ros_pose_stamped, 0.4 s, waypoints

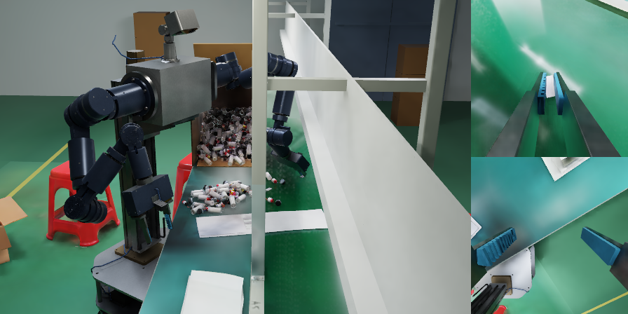R 304 -427 106, 28 1 -96, 1 -100 -1, 91. L 348 457 16, 20 67 -72, 96 -28 0, 10. Camera 1254 -1414 842, -53 78 -34, 83 56 0
right_pose: {position: {x: 0.3042, y: -0.4265, z: 0.1060}, orientation: {x: -0.990, y: -0.007, z: -0.140, w: 0.004}}
right_gripper: {position: 0.0915}
left_pose: {position: {x: 0.3480, y: 0.4566, z: 0.0157}, orientation: {x: -0.741, y: -0.556, z: -0.301, w: 0.224}}
left_gripper: {position: 0.0104}

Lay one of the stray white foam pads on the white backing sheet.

right_pose: {position: {x: 0.3050, y: -0.4285, z: 0.1071}, orientation: {x: -0.990, y: -0.007, z: -0.140, w: 0.004}}
left_pose: {position: {x: 0.3465, y: 0.4526, z: 0.0247}, orientation: {x: -0.743, y: -0.555, z: -0.297, w: 0.228}}
left_gripper: {position: 0.0040}
